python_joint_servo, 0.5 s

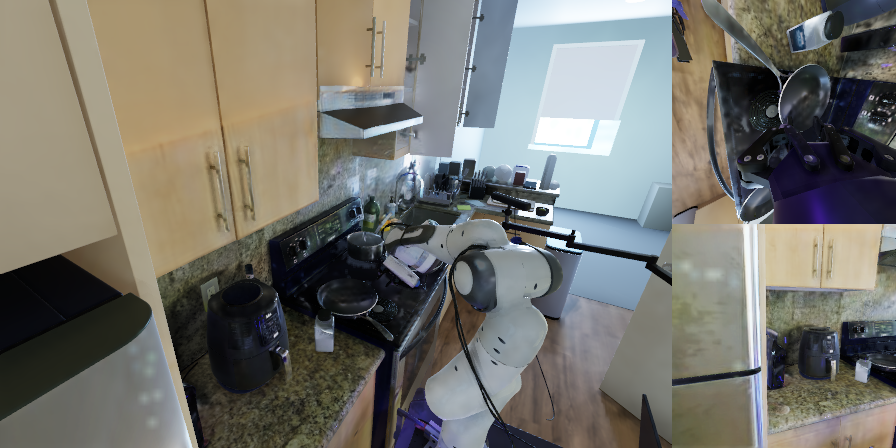R joints -41 -16 -10 -140 35 145 11, 384 -386 261, 54 -7 -84, 84 5 54, 40. Camera 24 671 986, 44 -80 -40, -88 -48 0
arm.servo_j([-0.713, -0.280, -0.169, -2.445, 0.603, 2.530, 0.191])
arm.gripper.move(0.040)

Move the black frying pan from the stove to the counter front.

arm.servo_j([-0.697, -0.092, -0.217, -2.375, 0.764, 2.538, 0.053])
